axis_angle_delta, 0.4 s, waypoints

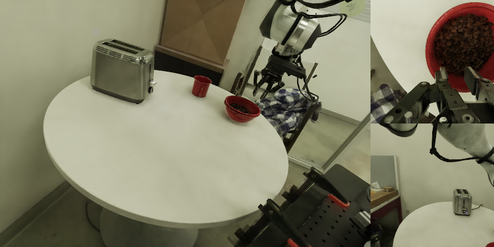R 555 -373 127, 8 8 -99, 77 63 11, 30. Camera 170 419 433, 58 -60 -55, -59 -78 23

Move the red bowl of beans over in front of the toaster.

position: -0.9 0.0 -0.6; rotation: -0.30 0.15 0.94 2.6; gripper: 2.9
